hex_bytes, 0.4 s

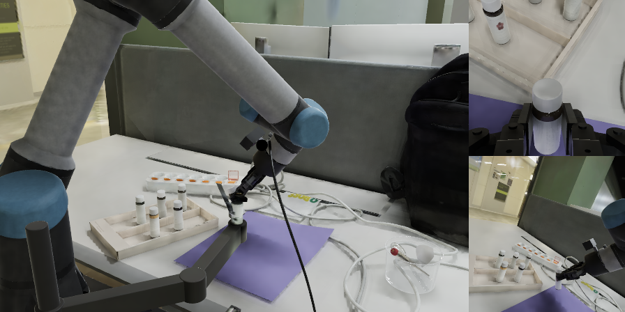R 11 464 1041, -57 79 24, 38 -2 93, 22. Camera 566, 0 33 94, 100 0 0

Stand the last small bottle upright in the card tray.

9537D393B7C2A7184DFFA
